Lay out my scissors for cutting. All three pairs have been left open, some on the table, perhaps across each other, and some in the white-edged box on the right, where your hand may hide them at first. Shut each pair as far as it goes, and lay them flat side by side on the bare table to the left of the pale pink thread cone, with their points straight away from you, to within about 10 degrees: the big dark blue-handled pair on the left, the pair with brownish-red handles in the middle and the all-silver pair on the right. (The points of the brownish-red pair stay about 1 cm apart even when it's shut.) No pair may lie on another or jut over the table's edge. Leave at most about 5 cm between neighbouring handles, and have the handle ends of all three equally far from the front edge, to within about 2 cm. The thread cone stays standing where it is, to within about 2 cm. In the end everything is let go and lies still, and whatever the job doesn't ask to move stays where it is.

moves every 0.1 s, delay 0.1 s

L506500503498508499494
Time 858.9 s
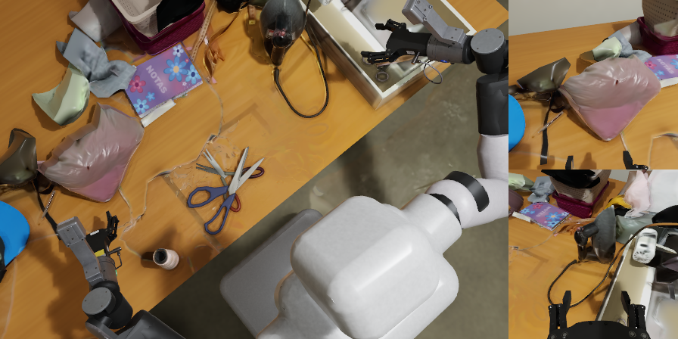C575 R567742396429557540547497588070e637749307 L403778296465560572590502543071e484766200

L513499505497516499494
L512498505496519500500
L513499505495519499500
L513498505495518500500
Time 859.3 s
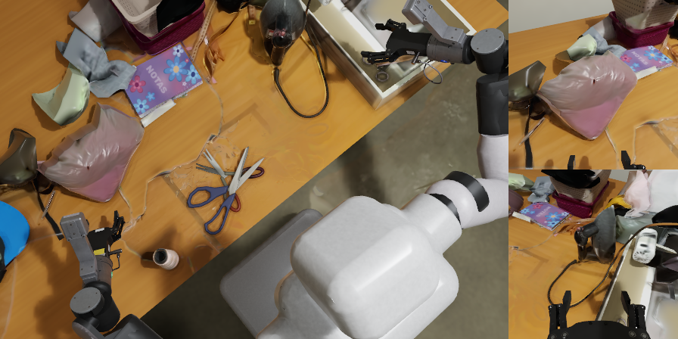C575 R567742396429557540547497588070e637749307 L409778299485564575598501518066e475761195

L512497505495519501500
L513498506495519500500
L512497506495519501500
L513497506495519501500e466471495
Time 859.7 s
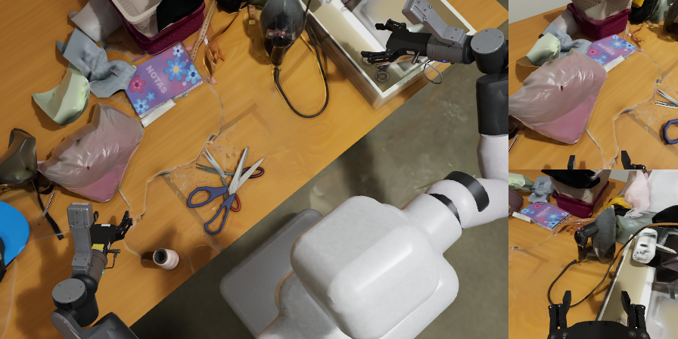C575 R567742396429557540547497588070e637749307 L416777301506569572600501491066e462752192

L512496505495519501500e465467496
L511497504495519502500
L511496505496519502500
L512495506496519502500e473474510
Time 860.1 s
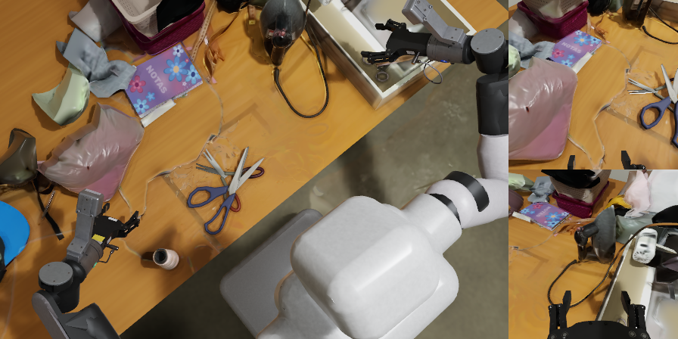C575 R567742396429557540547497588070e637749307 L422775303525573564593501463066e450742194

L511495506496518503500e474473512
L510495504495518504500
L512494506496519503500
L512492508497519503500
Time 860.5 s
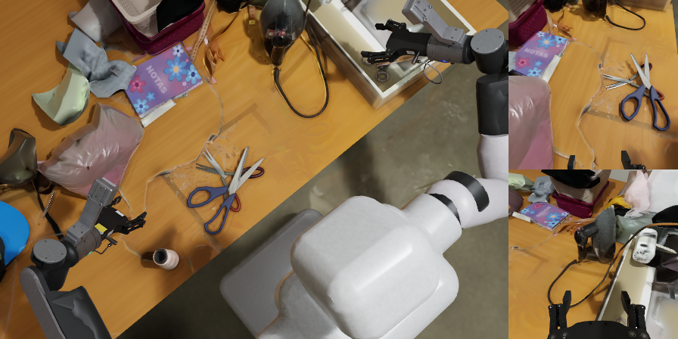C575 R567742396429557540547497588070e637749307 L429774305539577551579500439066e441732199

L509494505496519504500
L509495505497519505500
L509496505497519505500
L510497505497519505500
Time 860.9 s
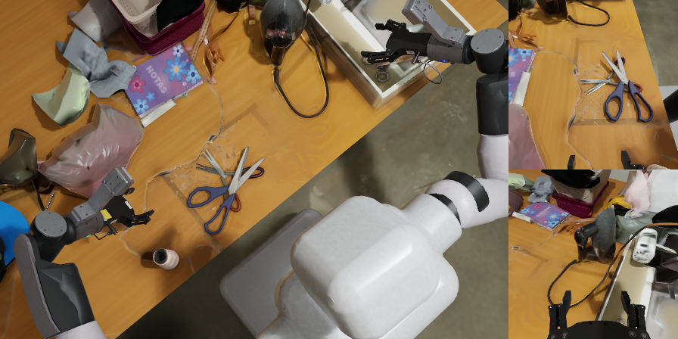C575 R567742396429557540547497588070e637749307 L434772307547581535559501420066e433717208

L510497506497519505500
L511498507498519505500
L511499506498519506500
L512501506498519505500
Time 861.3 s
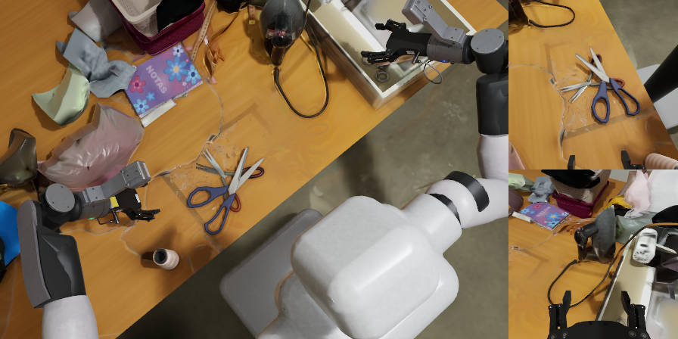C575 R567742396429557540547497588070e637749307 L440772309550584520535501406066e429704219

L512501506498519505500
L511502506499519506500
L512502506499520506500
L513503506499519505500e506478533
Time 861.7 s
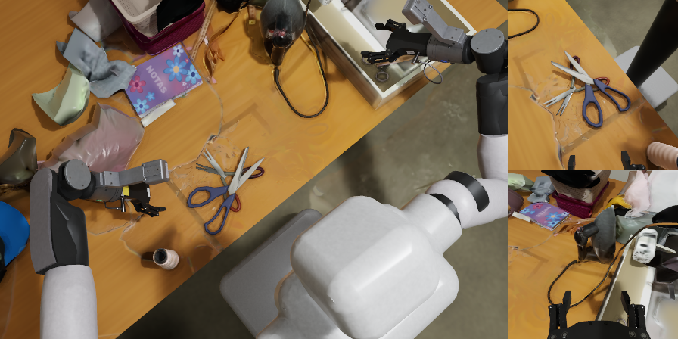C575 R567742396429557540547497588070e637749307 L445773311548588505508501400066e429694231

L512503506499519505500
L512504506500519505500
L513505506501520505500
L513505506501520505500
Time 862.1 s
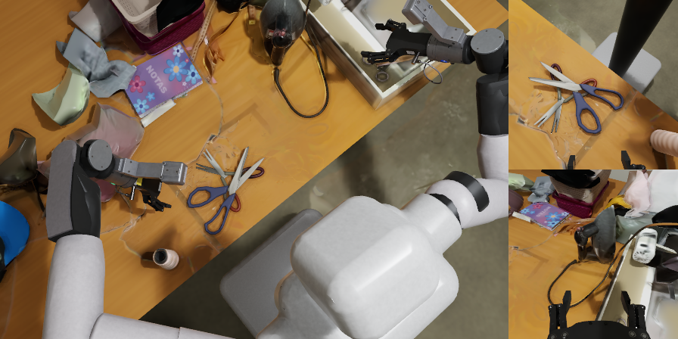C575 R567742396429557540547497588070e637749307 L451775314540591491476501403066e433688244

L513504506501519505500e511487527
L513504506501519504500e512486526
L512504506501519505500
L512505507502519505500
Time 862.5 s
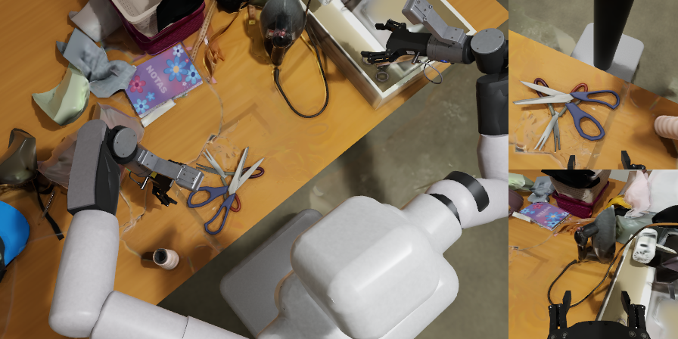C575 R567742396429557540547497588070e637749307 L455777316532593484454500411066e436685252

L515505507502520504500
L516505507502520503500e514489521
L516506506503519503500e516486521
L511505504503519504500
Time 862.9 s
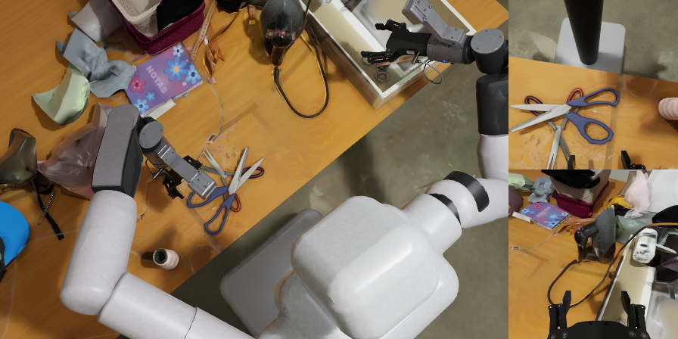C575 R567742396429557540547497588070e637749307 L461779319522595480431501427066e441683259

L513505505502520503500
L515505506503520503500
L516506507504519502500e510497513
L517506506503519501500e509497511
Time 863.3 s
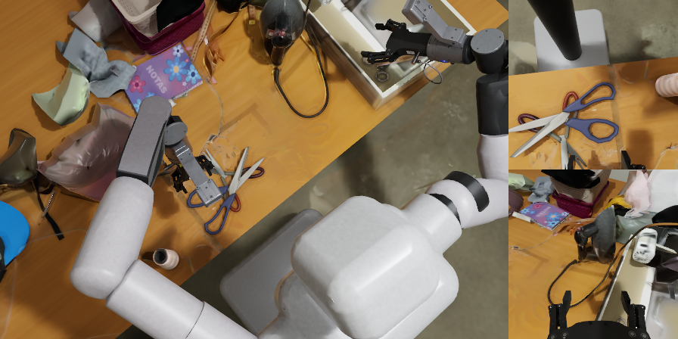C575 R567742396429557540547497588070e637749307 L467782321511597480412500452066e445682265

L514505505503519502500
L516505506504519501500
L517506505504520501500
L517506505504520500500
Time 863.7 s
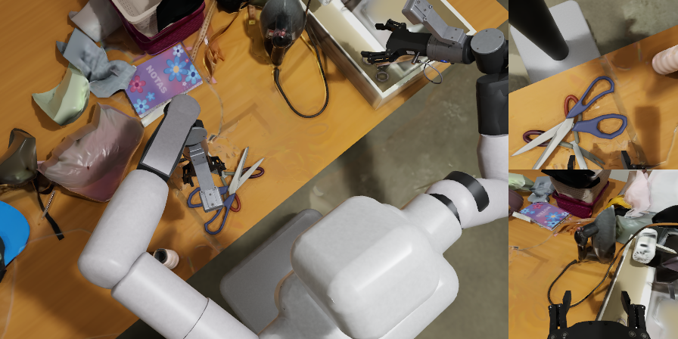C575 R567742396429557540547497588070e637749307 L471783324503599483403499475066e446683268

L518506505504519499500
L518506506504519499500
L518506505504519499500
L518506505504519499500
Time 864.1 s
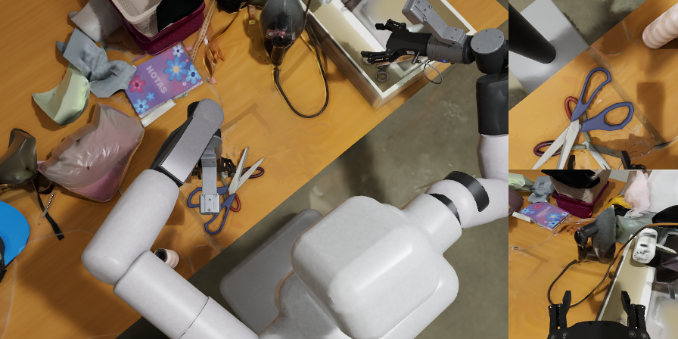C575 R567742396429557540547497588070e637749307 L476786326498599489400499503066e446688269

L518507505503519498500
L519507505503519498500e506499507
L519507505504519498500
L517506506504519499500
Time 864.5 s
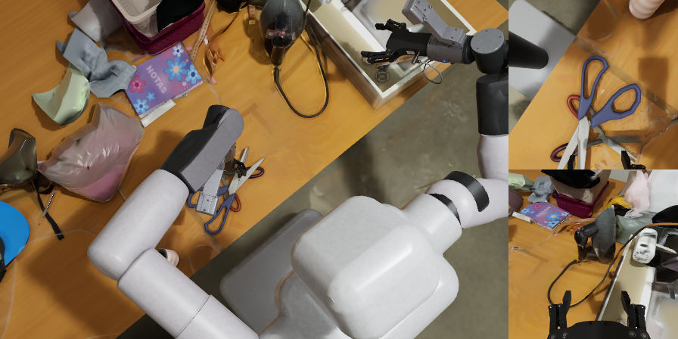C575 R567742396429557540547497588070e637749307 L483789329498600496405500531066e448691271

L517507505503516499500e508497508
L513506503501511499500
L509506503501507500500
L509507503500504499500e510491508
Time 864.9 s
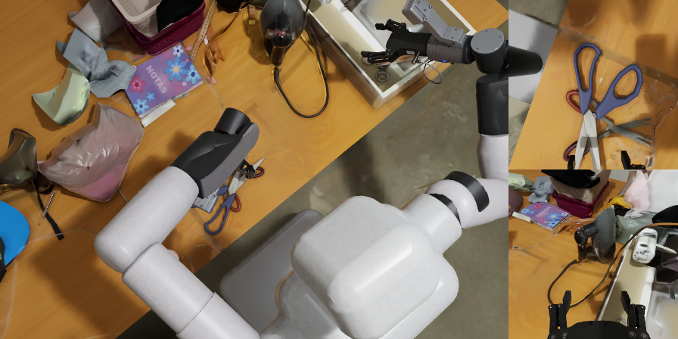C575 R567742396429557540547497588070e637749307 L487791331499600499412499547066e450690274

L510506502e513485510
L501504503501502502500
L502504503
L504505502500502500500e510491507
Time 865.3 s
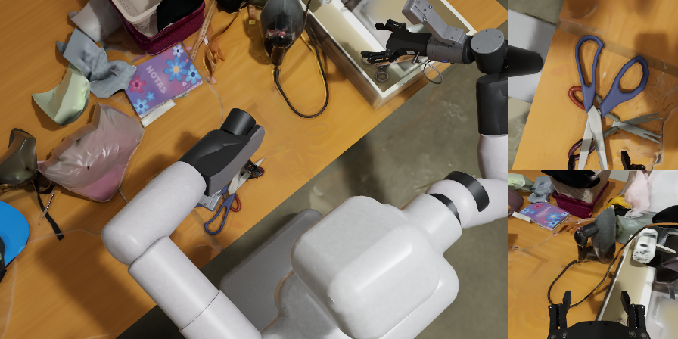C575 R567742396429557540547497588070e637749307 L491793332500600500413500549066e454687276

L505505502500502500500e512489508
L501503503501503501500
L501502502
hold
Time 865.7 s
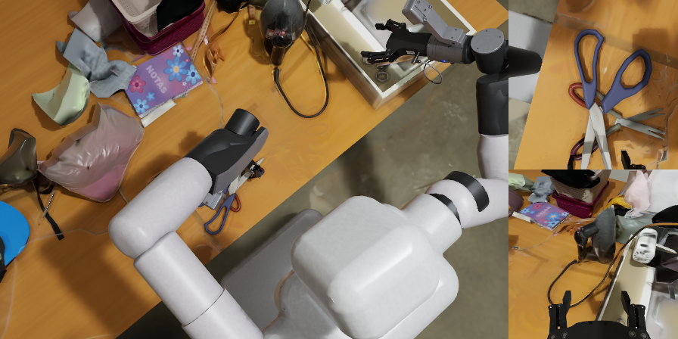C575 R567742396429557540547497588070e637749307 L492794333500600500414500552066e456686278

hold
hold
L501507499
L502513499
L502515499
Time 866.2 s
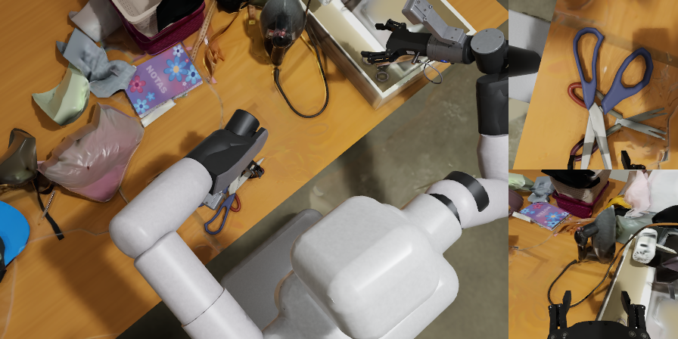C575 R567742396429557540547497588070e637749307 L493797333500600500414500552066e457687279

L502515499e506505506
L501513499e506504505
L500510499
L500507500
